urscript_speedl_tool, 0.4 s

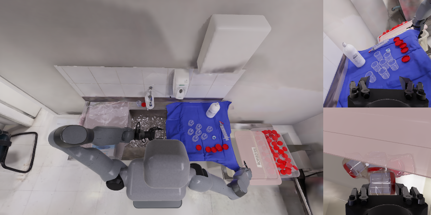R 792 1555 128, 18 94 28, 27 23 -94, 54. L 32 1009 311, 86 48 18, -7 46 -88, 68. Camera 1637, 2 88 47, 100 -2 0

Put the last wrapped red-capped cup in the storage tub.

speedl(in_tool([-0.005, 0.001, 0.002, 0.01, -0.02, -0.02]), a=5) # right
rq_move(64) # right
speedl(in_tool([0.000, 0.000, 0.000, 0.00, 0.00, 0.00]), a=5) # left
rq_move(60) # left
